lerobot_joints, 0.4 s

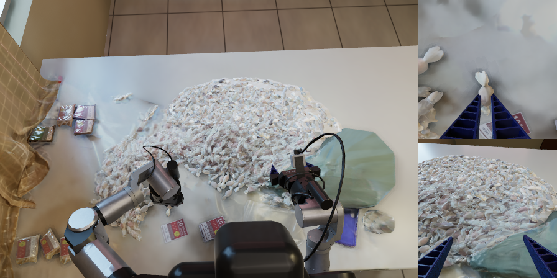R joints -10 -7 -7 -139 -14 86 -93, 438 -226 187, 81 11 -58, 14 -99 1, 103. L joints -56 56 -61 -96 69 79 46, 350 214 15, 0 0 -100, -15 -99 1, 16. Camera 22 56 1291, 43 0 -90, -4 -100 -1
{"right_j1.pos": -9.6, "right_j2.pos": -7.4, "right_j3.pos": -6.7, "right_j4.pos": -138.6, "right_j5.pos": -13.8, "right_j6.pos": 86.0, "right_j7.pos": -93.5, "right_grip.pos": 100, "left_j1.pos": -55.7, "left_j2.pos": 55.7, "left_j3.pos": -61.5, "left_j4.pos": -95.6, "left_j5.pos": 69.3, "left_j6.pos": 78.7, "left_j7.pos": 46.0, "left_grip.pos": 16}

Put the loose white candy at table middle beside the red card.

{"right_j1.pos": -9.6, "right_j2.pos": -7.4, "right_j3.pos": -6.7, "right_j4.pos": -138.6, "right_j5.pos": -13.8, "right_j6.pos": 86.0, "right_j7.pos": -93.5, "right_grip.pos": 100, "left_j1.pos": -57.1, "left_j2.pos": 56.4, "left_j3.pos": -60.7, "left_j4.pos": -97.8, "left_j5.pos": 70.0, "left_j6.pos": 80.7, "left_j7.pos": 44.0, "left_grip.pos": 31}
